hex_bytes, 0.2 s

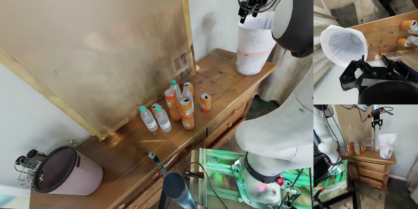R 392 331 764, -6 98 20, -92 2 -39, 69. Camera 725, -20 73 65, 96 27 0

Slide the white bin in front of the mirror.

83276F8777D97F673F41D
